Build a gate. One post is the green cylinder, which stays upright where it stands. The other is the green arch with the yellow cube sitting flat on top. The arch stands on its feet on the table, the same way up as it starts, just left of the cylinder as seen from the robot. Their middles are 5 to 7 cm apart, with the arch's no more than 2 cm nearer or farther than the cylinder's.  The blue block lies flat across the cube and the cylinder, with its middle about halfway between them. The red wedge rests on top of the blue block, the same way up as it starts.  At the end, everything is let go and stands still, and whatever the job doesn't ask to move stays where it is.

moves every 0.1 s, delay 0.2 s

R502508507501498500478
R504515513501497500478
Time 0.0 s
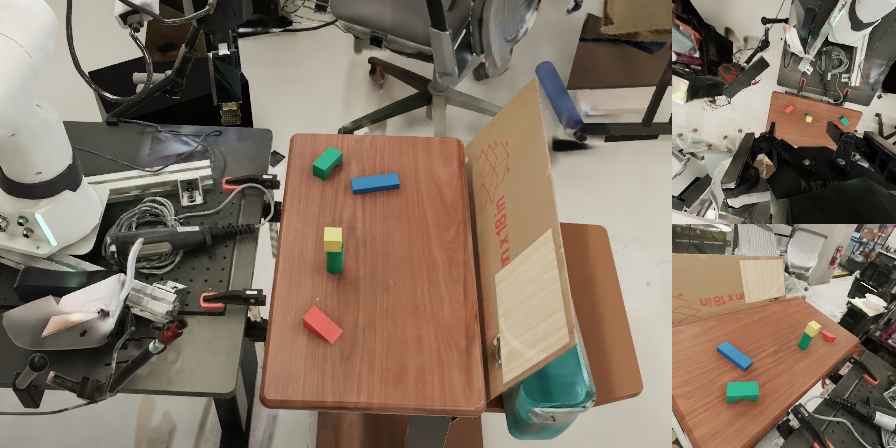C549 R466649437499599489483511598089e351588480

R509533528502493500481
R515547541502490500492
R518559552503487500500
R519565557503486500500
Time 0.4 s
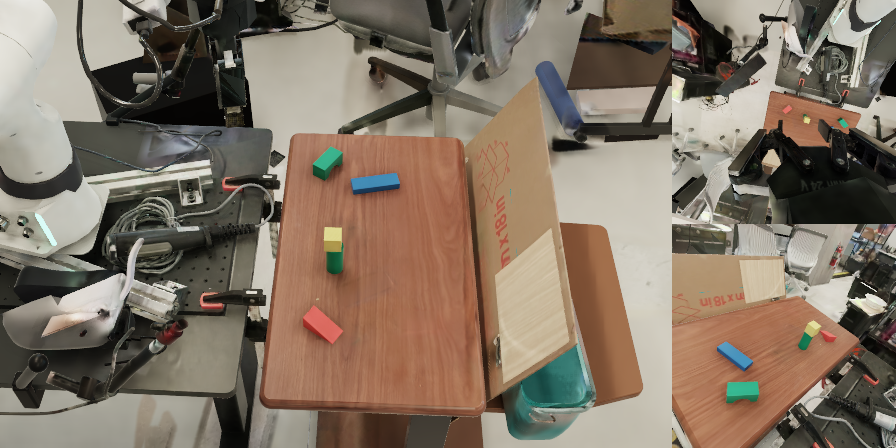C549 R467654440499599490480510597066e352588480

R519566558503486500500
R518566558503486500500
R518565558503486500500
R519564559504486500500
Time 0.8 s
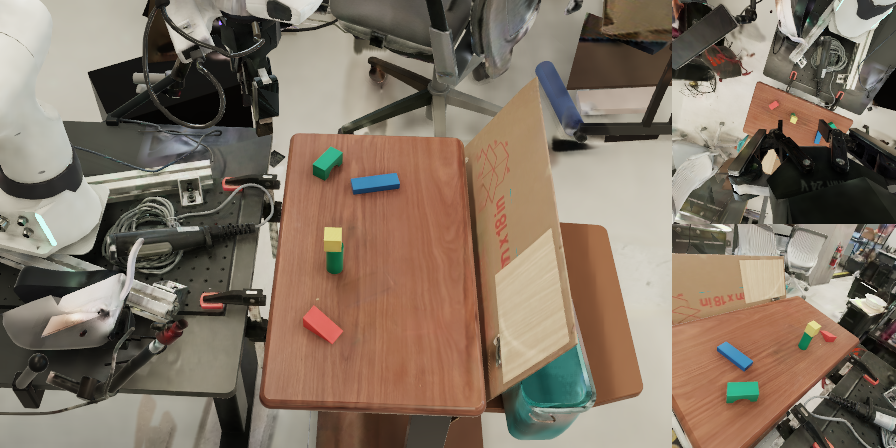C549 R472673457499600491466508594066e355587478

R519564559504486500500
R520564558504486500500
R520564557504485500500
R520565558504485500500
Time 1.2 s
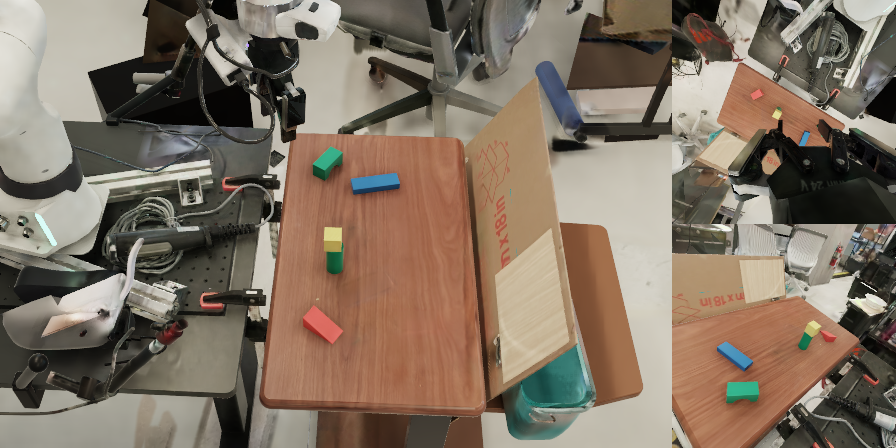C549 R478692474499600493453506588066e365585478

R521565558503485501500
R521566558503485501500
R522567558503485501500
R524566558504485501500
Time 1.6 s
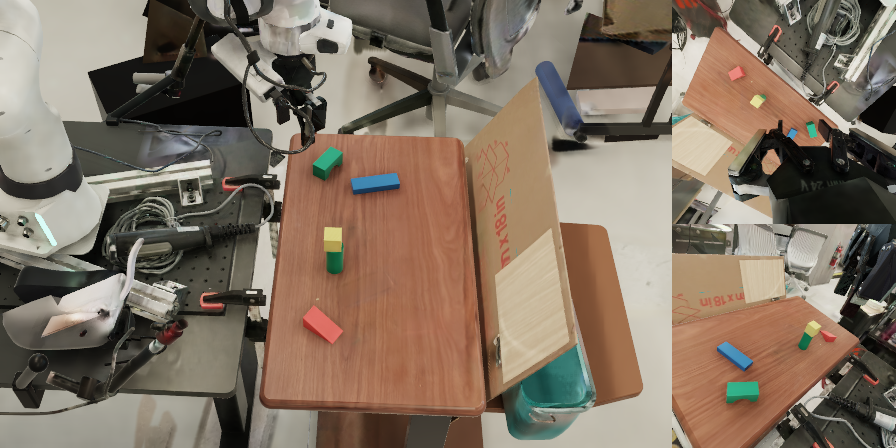C549 R483711491500600495440504580066e382584480

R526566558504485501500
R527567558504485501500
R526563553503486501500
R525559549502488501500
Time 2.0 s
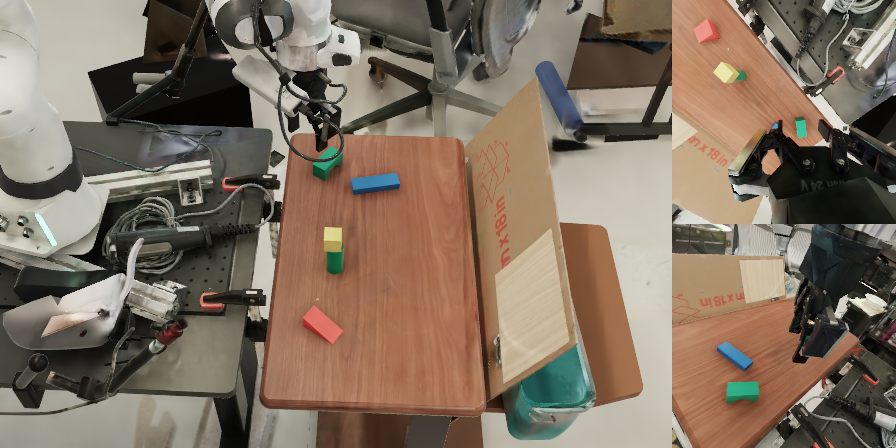C549 R487730508500600498428502570066e402587486

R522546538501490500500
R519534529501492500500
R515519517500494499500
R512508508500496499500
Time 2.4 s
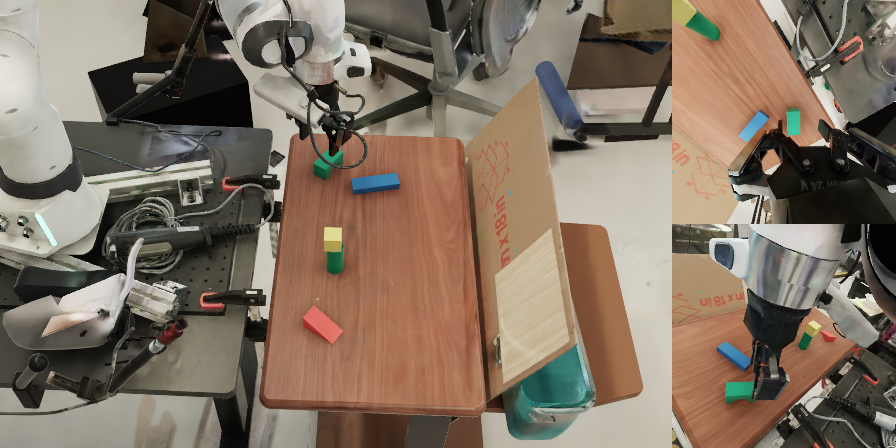C549 R491747521499600500421499562066e419595492

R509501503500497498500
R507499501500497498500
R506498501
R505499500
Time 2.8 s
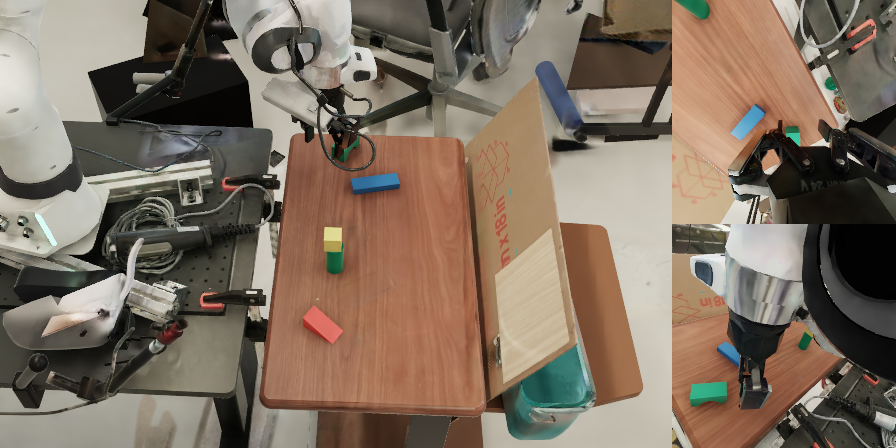C549 R493751524499600500420499560066e424598494

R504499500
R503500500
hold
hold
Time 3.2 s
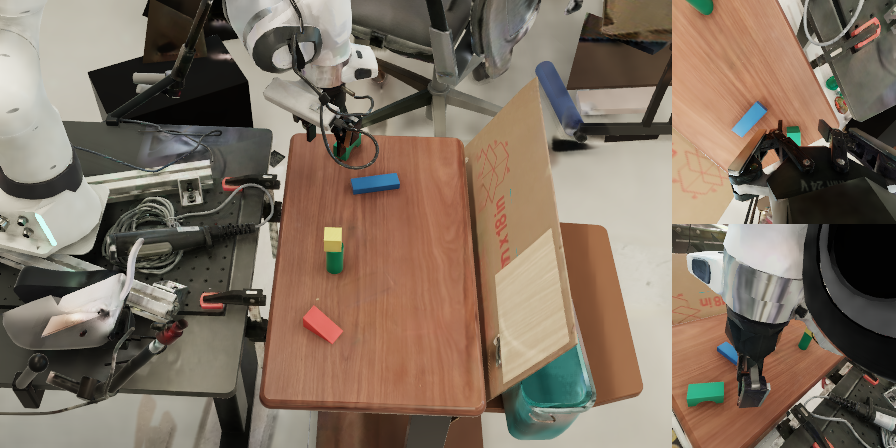C549 R494750524500600500419500558066e424598494

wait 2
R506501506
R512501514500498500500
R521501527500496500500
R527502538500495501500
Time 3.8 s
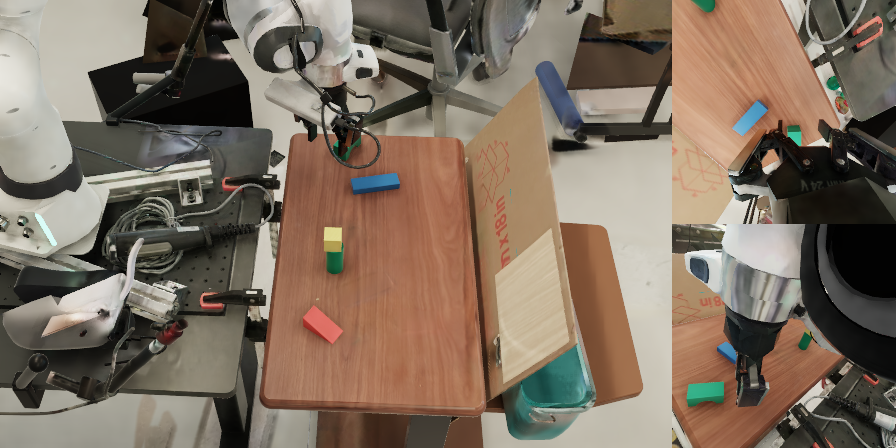C549 R496750525501600500418500558066e425599495

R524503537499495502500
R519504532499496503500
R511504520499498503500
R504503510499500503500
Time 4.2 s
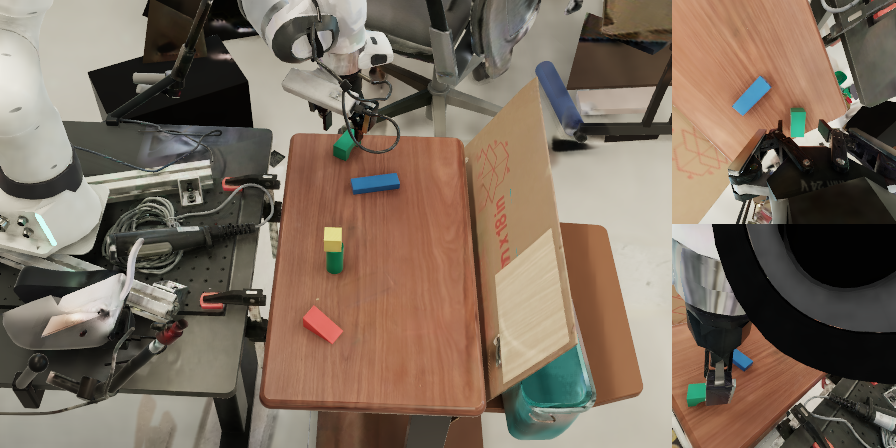C549 R503750534503600501416502554066e428602497

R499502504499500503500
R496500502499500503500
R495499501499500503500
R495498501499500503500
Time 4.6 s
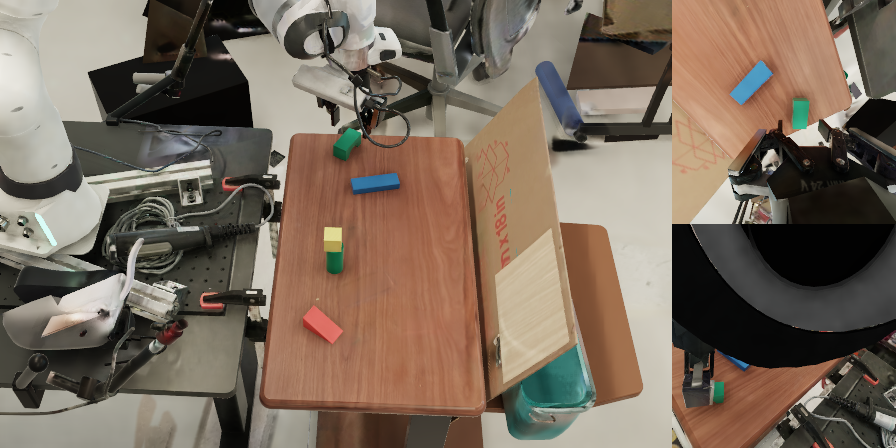C549 R506751537502600501415501553066e431604499

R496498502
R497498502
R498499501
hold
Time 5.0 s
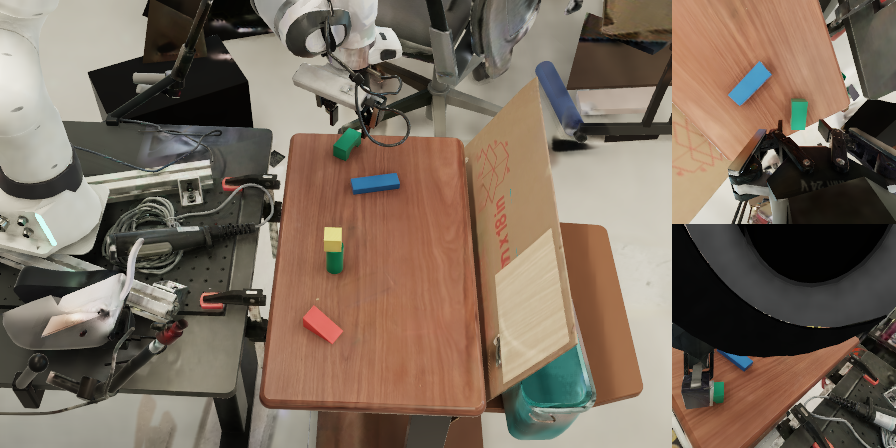C549 R506751537500600500415500552066e431605499

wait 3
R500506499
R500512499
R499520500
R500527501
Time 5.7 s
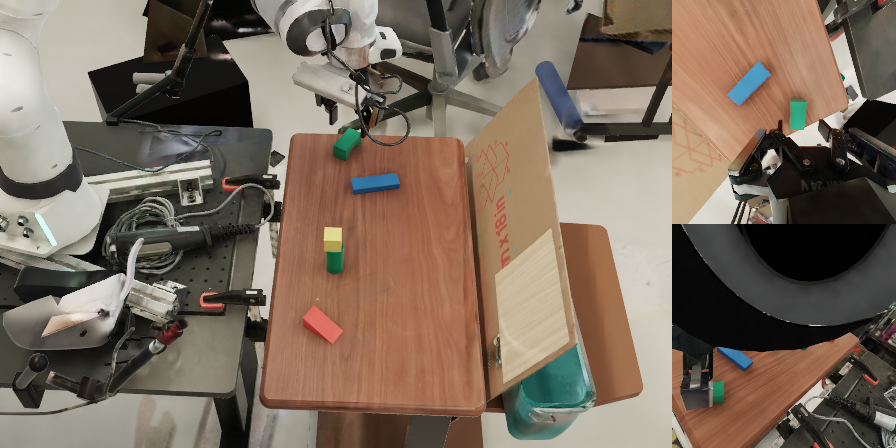C549 R505751537500600500415500552066e431605499

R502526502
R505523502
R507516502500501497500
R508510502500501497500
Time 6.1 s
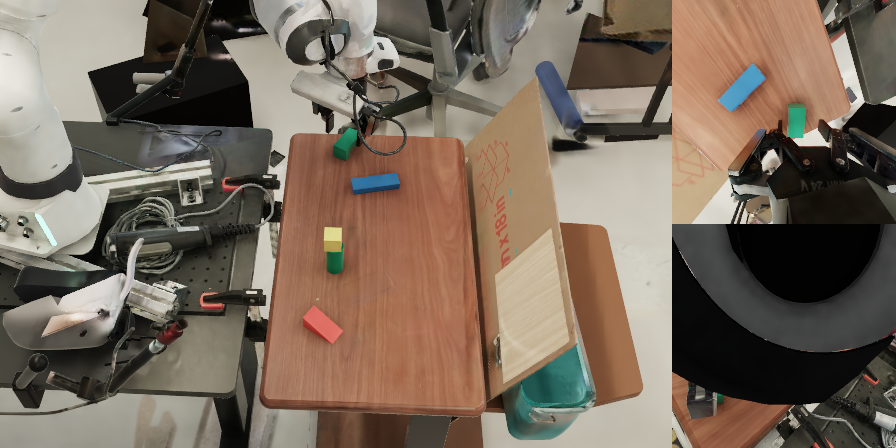C549 R503757537497600499415498552066e433607500

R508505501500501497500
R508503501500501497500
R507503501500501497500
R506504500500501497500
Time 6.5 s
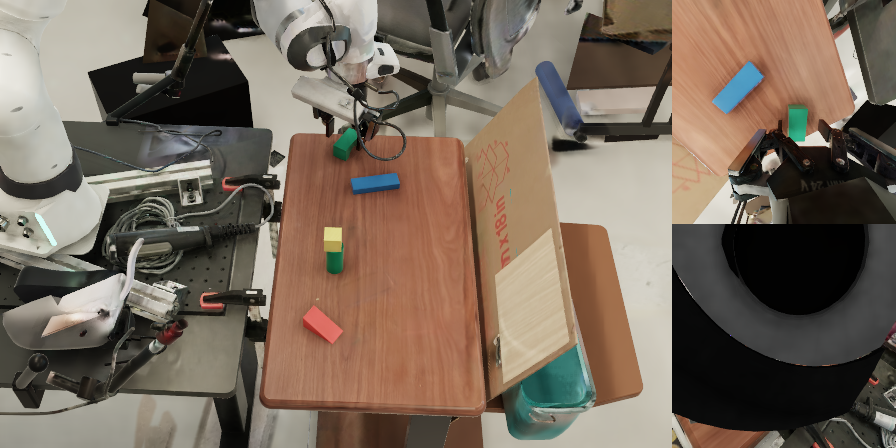C549 R504759537497600500415498552066e435609501

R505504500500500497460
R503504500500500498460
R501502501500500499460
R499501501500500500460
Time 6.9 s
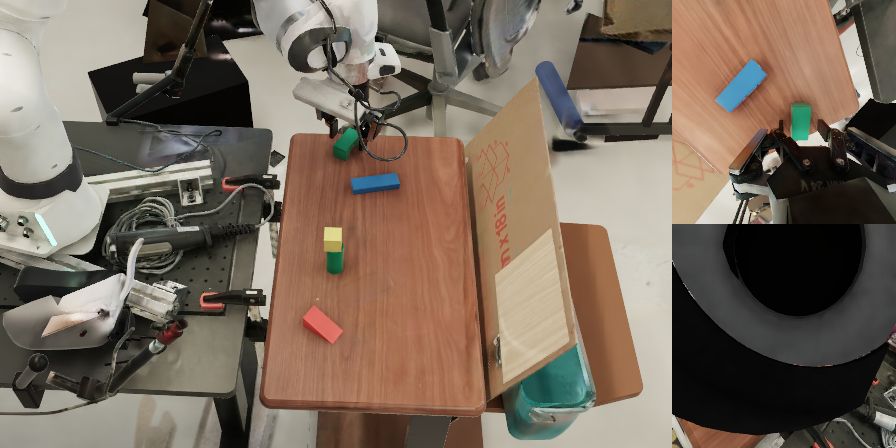C549 R505760537499600500415499553058e435609501

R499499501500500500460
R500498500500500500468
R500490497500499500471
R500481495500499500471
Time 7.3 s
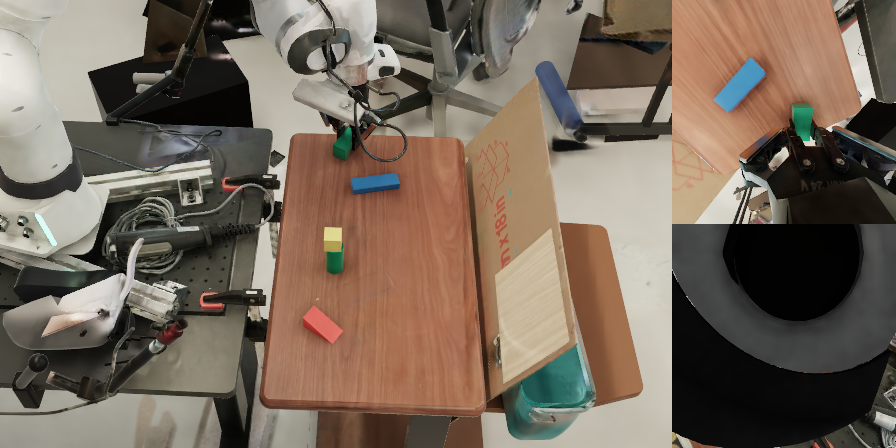C549 R505760538500600500415500553030e436610501

R498472480500495500471
R495465465500492500490
R488469439499486501490
R482476419499482502490
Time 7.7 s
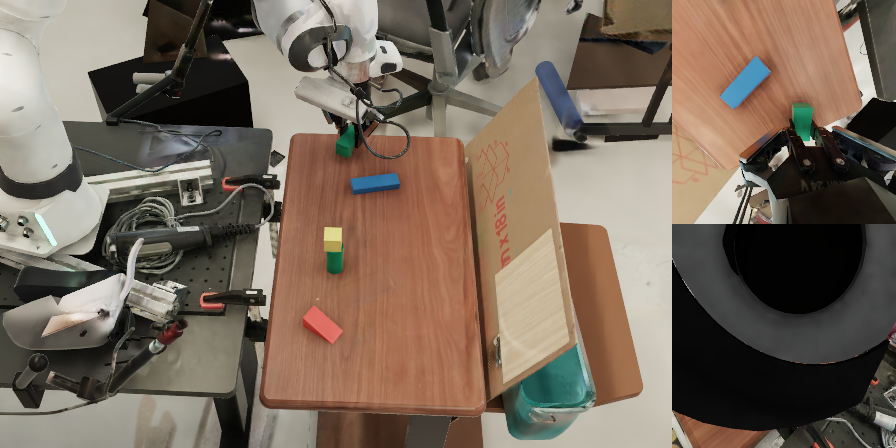C549 R507758537502600500415501552030e435608500

R477483406499479503490
R475488403500477503490
R476490409501477502490
R477491417501477501490
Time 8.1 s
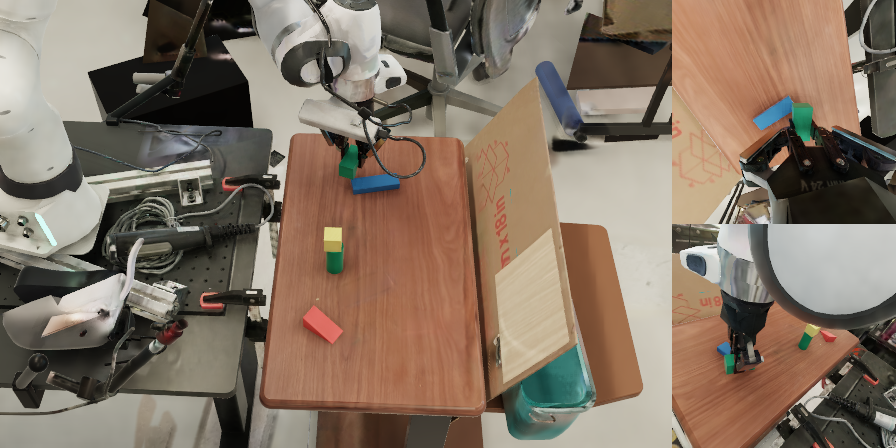C549 R506753514501600499408501538030e431603490

R480497433502480500490
R482504446502482499490
R485511465502486499490
R488517477501489500490
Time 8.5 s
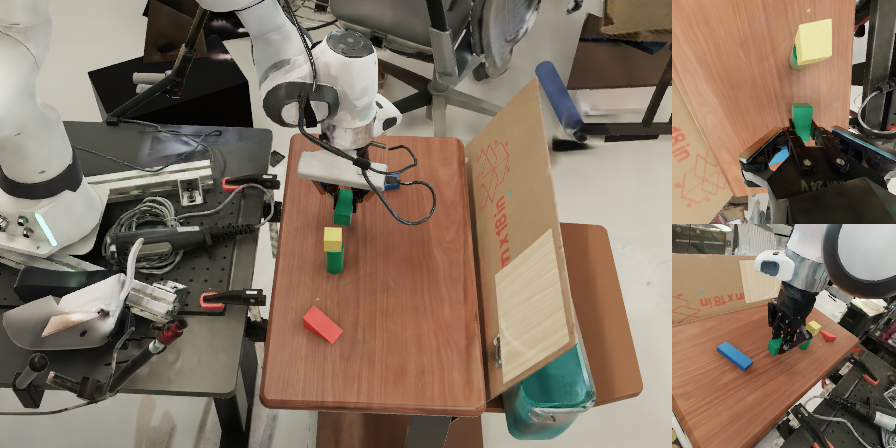C549 R503753487499600499402500520030e429600479

R491517490501493500490
R494516497501495500490
R496510499502496500490
R497505499501497500490
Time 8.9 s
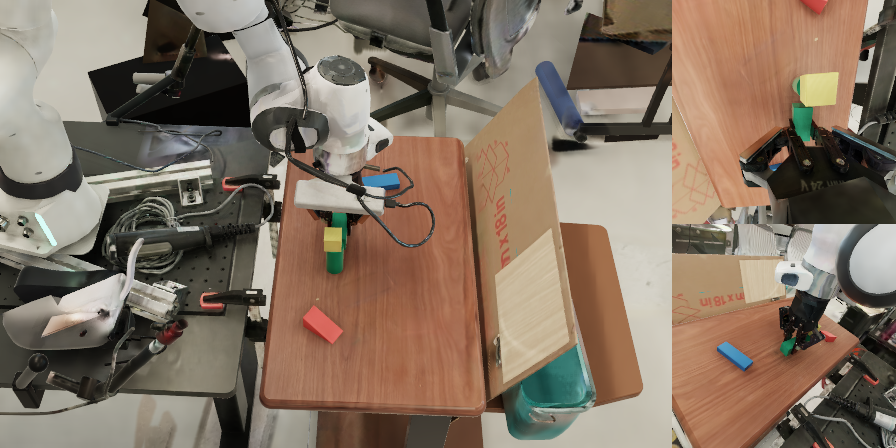C549 R500758479500600499401500512030e430602475

R499501498
R499499498
R499499498
R499499498
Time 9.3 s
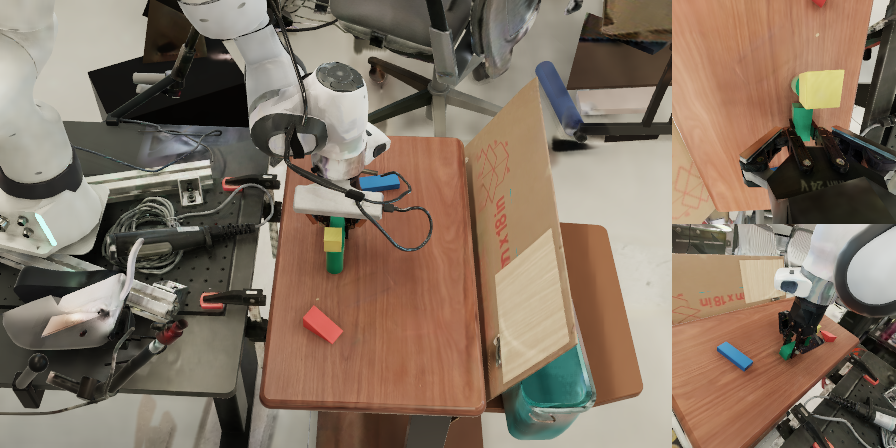C549 R499760479499600499401500511030e432603475

R499499498
R499499498
hold
R499499501
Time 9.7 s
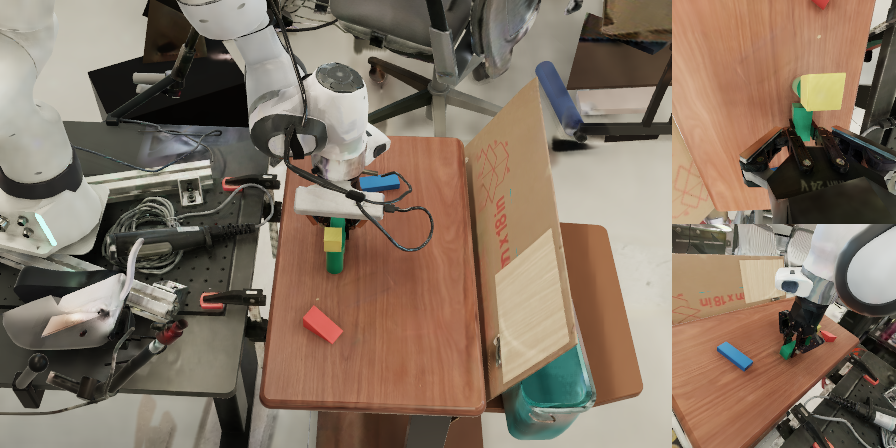C549 R499760479500600499400500509030e432603474

R499499502
R499499502
R498499501
hold
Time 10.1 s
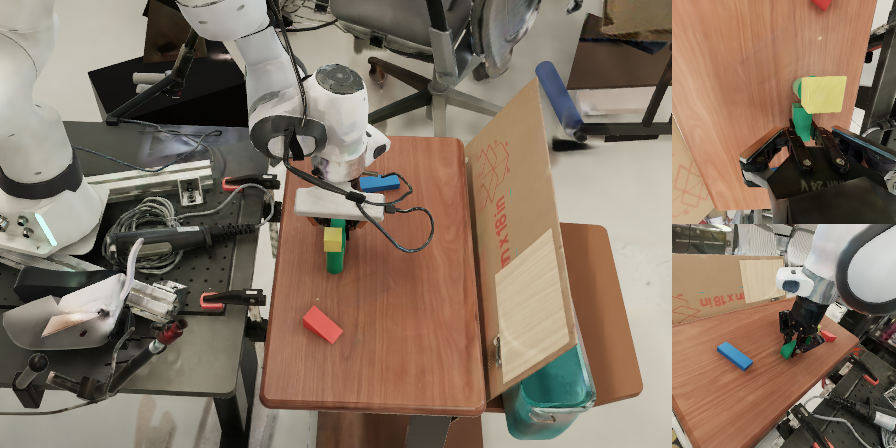C549 R499760479500600500400500509030e432603474

hold
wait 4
R500499500500500500537
R500500500500500500537
R500500500500500500536
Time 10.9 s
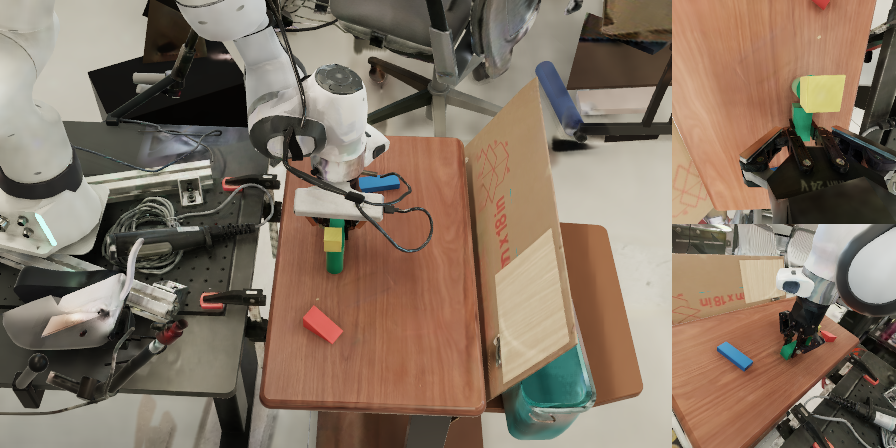C549 R499760479500600500400500509030e432603474

R500499500500500500527
R500490500500500500517
R500481500500500500508
R499461500
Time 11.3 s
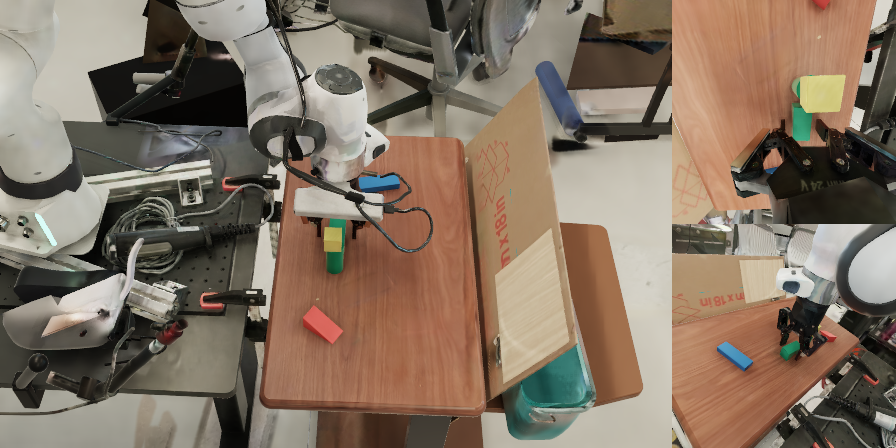C549 R499760479500600500400500508062e431602474

R497444499
R493436489
R490434480500499502500
R487446467
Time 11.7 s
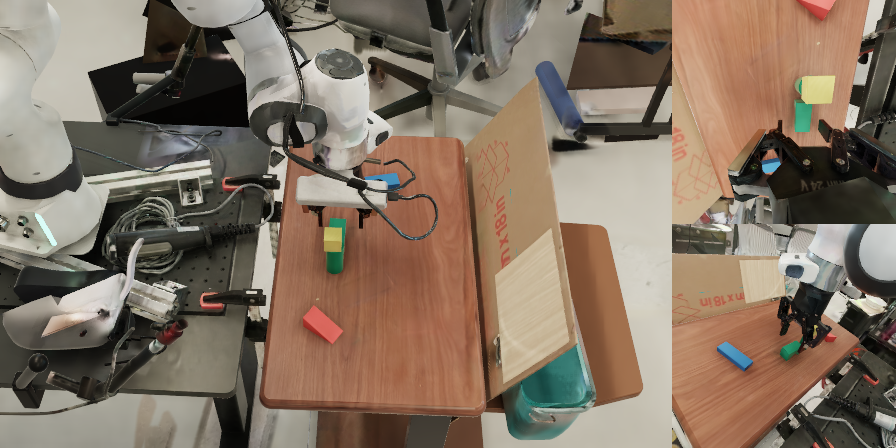C549 R501751478502600500400502508066e425598474

R485460458501498502500
R485482464502498502500
R488498472502499502500
R491505487502500503500
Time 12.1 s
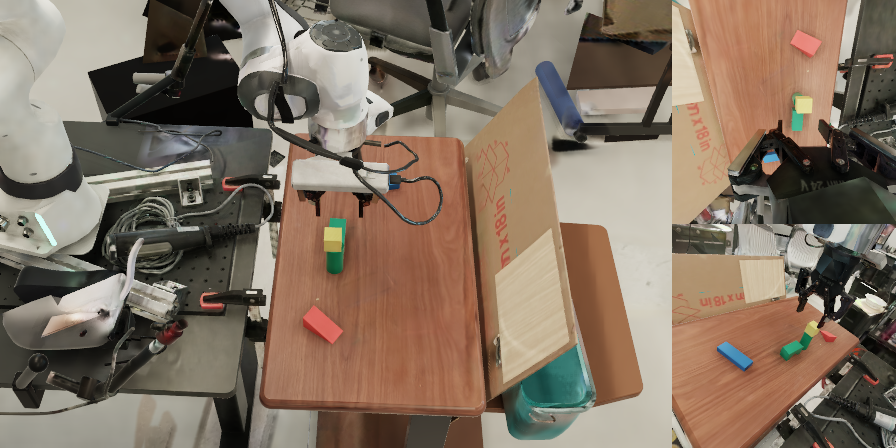C549 R500735468502600498400502506066e413591474

R495506497502500503500
R499504503
R501503504
R501503504
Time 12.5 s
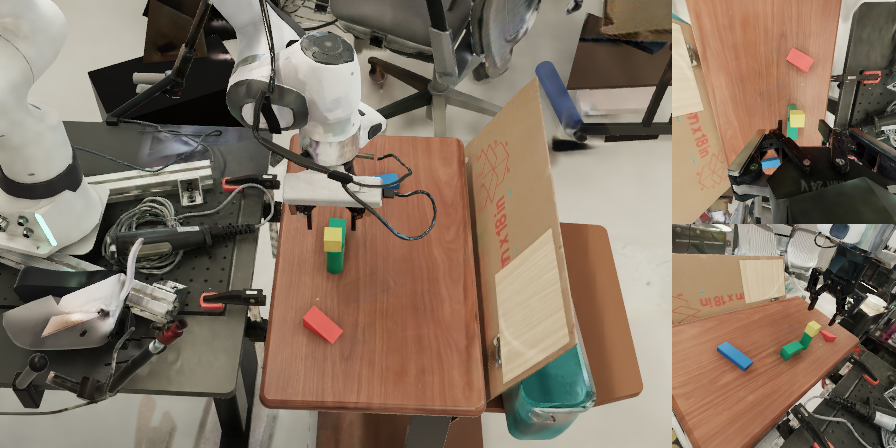C549 R497735462501600498400501505066e410590473

R501503504
R501503504
R502502503
R503501502
R504500501
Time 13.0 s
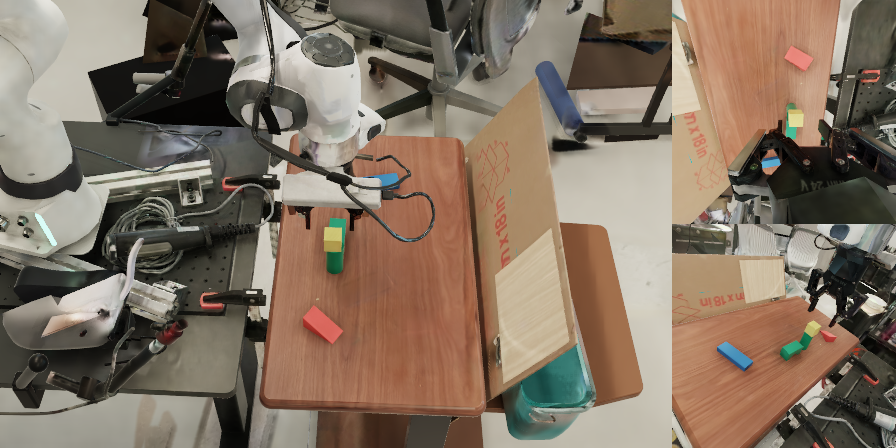C549 R496735462500600499400500506066e411590473

R504500500
R502500499
hold
hold
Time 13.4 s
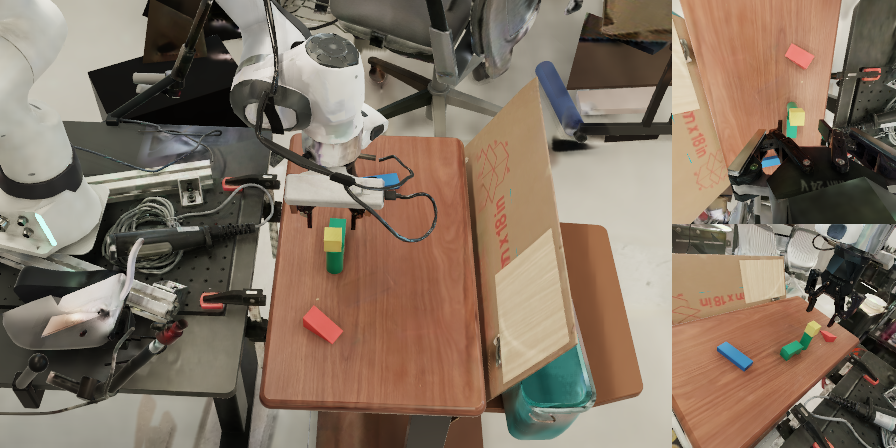C549 R497735463500600500400500506066e412590473

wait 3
R500507500
R500514500
R500522500
R502528500
R504527499
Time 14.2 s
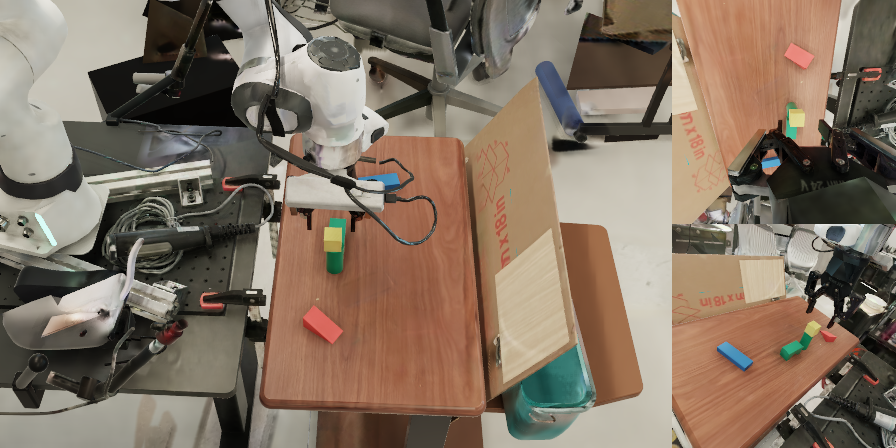C549 R496737463498600500400498506066e413591472

R505524498
R506515498499499497500
R507508497498499497500
R506503497498499497500
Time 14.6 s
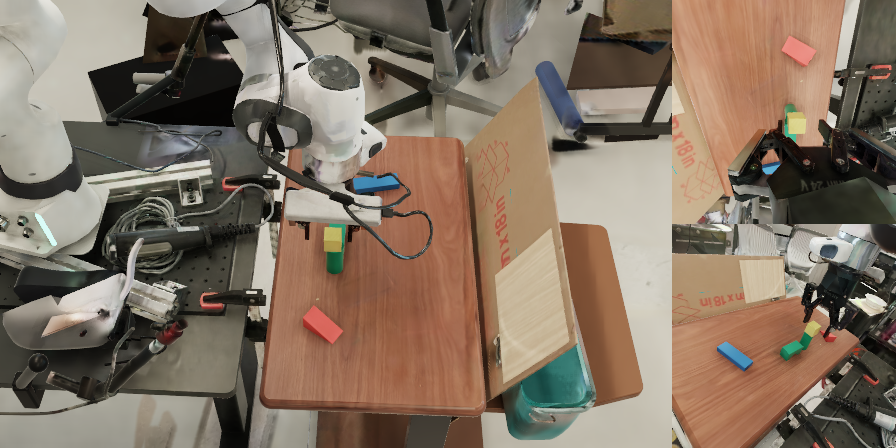C549 R495744463497600502400497506066e418594471

R506501497498499497500
R505500497498499497500
R504500497498499497500
R503501498498499498460
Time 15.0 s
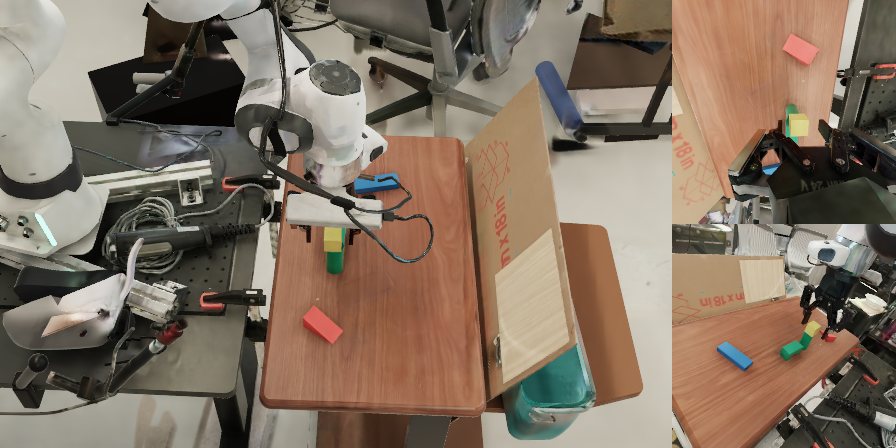C549 R496745463498600502400498506066e419594470

R500502499499500499460
R499502500499501500460
R498501500500501500460
R498500500500501500460
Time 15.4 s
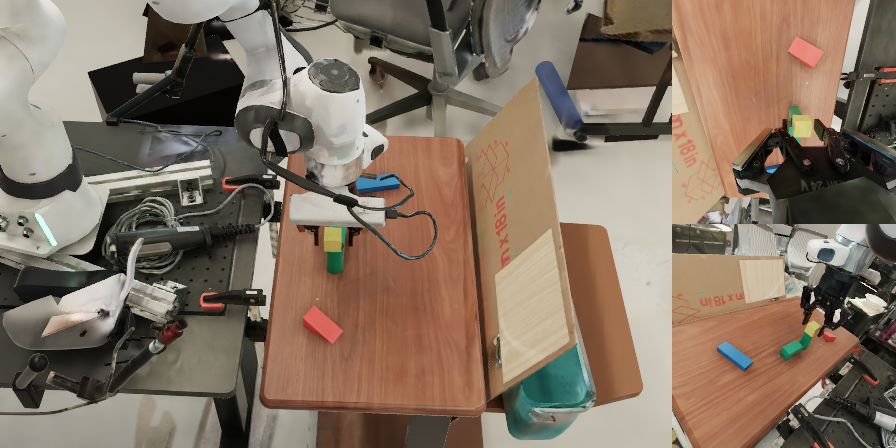C549 R497745463500600500400500504047e419595470

R498499500500501500468
R499491502500501500472
R499484504500500500472
R500478517500501500472
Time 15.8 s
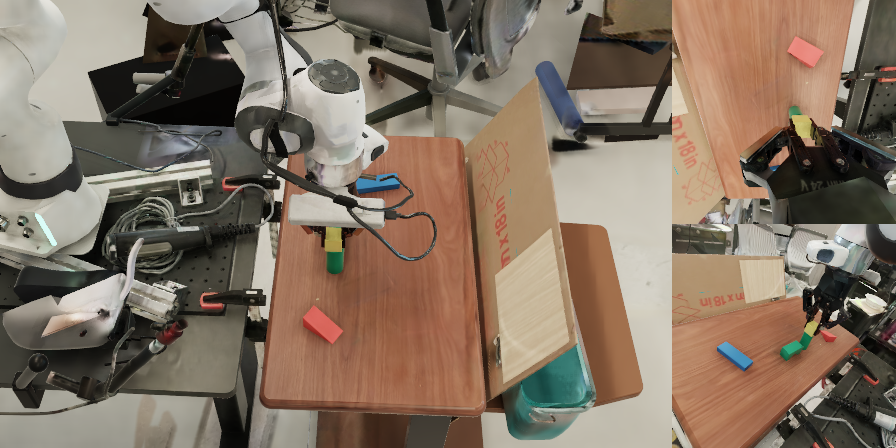C549 R497746463500600500400500505029e419595470

R501472530
R500482540500502501490
R498493545
R495512535
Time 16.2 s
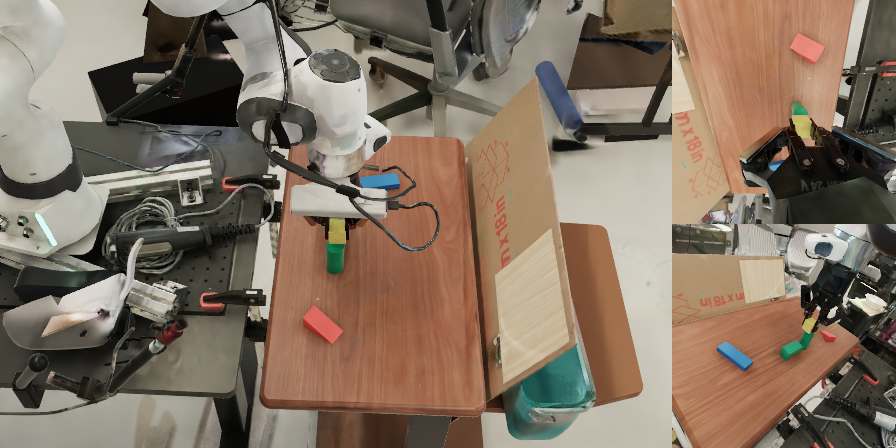C549 R499742467502600500400502506029e418594472

R494526523
R496531510
R499532503
R501525499
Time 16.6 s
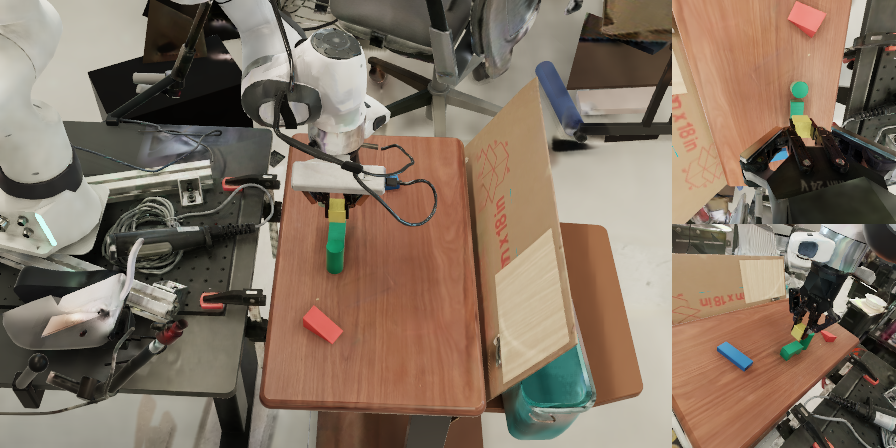C549 R499745477501600499400501507029e419594475

R503518499
R505509500
R507503501
R507500501
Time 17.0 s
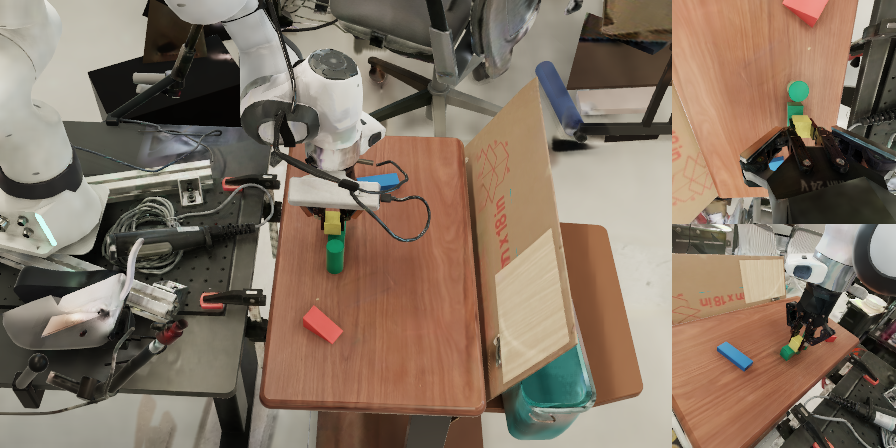C549 R497753477500600500400500508029e425598473

R507499500
R506499500
R505499500
R504500500
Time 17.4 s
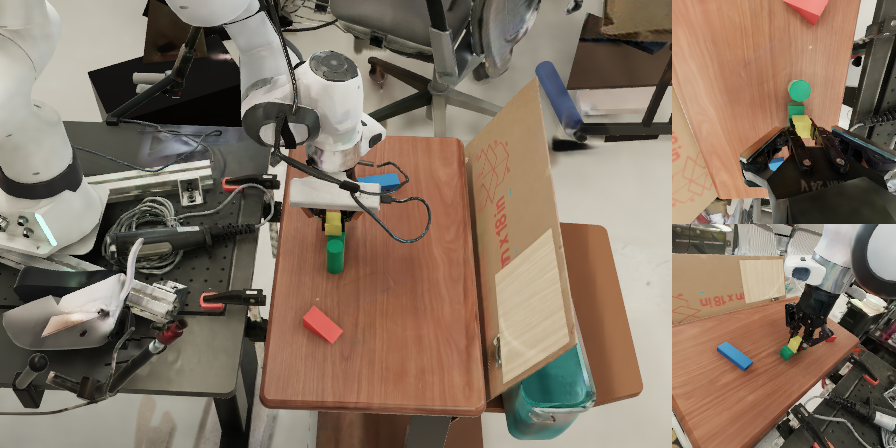C549 R498753478500600500400500508029e426598473

R502500500
hold
hold
hold
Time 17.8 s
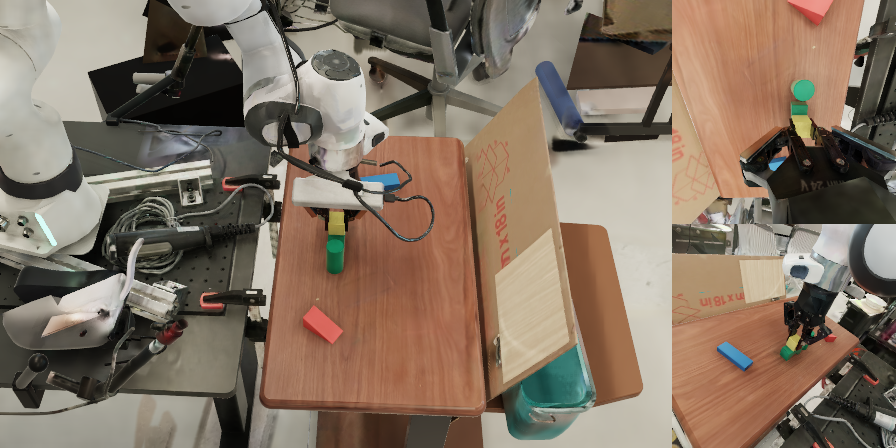C549 R499753478501600500400501507029e426599474

hold
hold
R499500500500501501538
R499500500500501500538
R500500500500501500537
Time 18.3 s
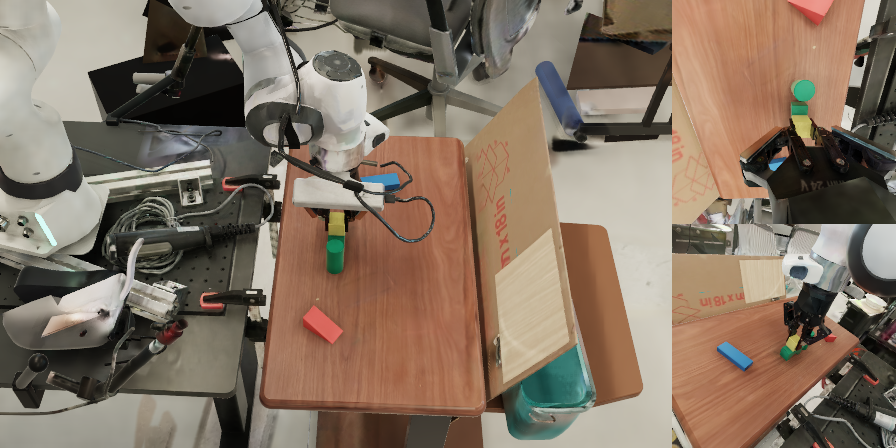C549 R499753478500600500400500507029e426599474

R499500500500500500528
R499492500500500500518
R499484500500500500509
R501472504500504500500
